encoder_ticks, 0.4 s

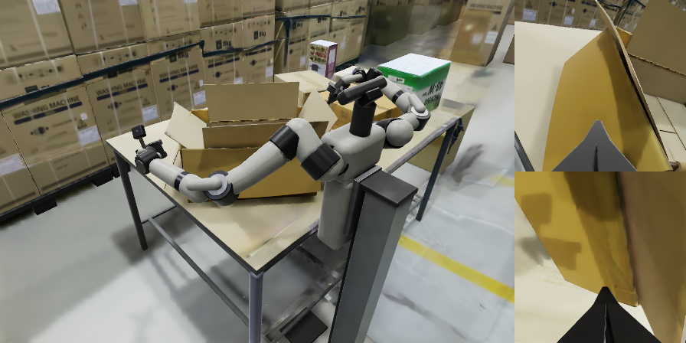R joints 30 91 63 -100 27 -44 -85, 416 -396 303, 37 37 -85, 70 49 52, 0. L joints -31 49 -2 -71 54 32 -58, 620 348 267, 67 -71 -22, -60 -69 40, 0. Camera -473 777 910, 63 -53 -56, -65 -76 0
2391,3079,2764,910,2351,1545,1083,0,1693,2602,2021,1237,2666,2407,1393,0

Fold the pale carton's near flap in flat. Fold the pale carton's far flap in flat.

2389,3109,2738,916,2358,1563,1130,0,1607,2507,1988,1327,2594,2435,1409,0
